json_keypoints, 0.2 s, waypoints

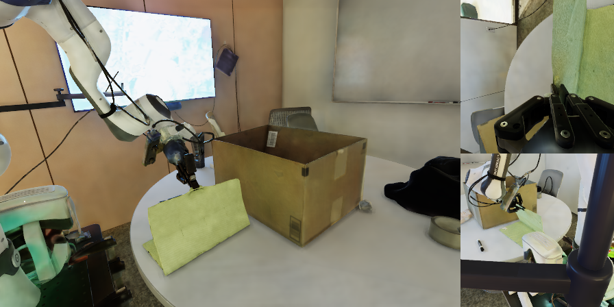R 464 59 183, 6 -77 -63, -9 62 -78, 9. Camera 239 -538 477, 49 82 -30, 85 -53 -6
{"arm": {"points": [456.5, 152.1, 258.5, 465.5, 50.1, 194.2, 462.8, 68.1, 171.8]}}

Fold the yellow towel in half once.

{"arm": {"points": [454.8, 232.4, 200.2, 460.1, 123.1, 150.0, 458.7, 132.8, 132.6]}}
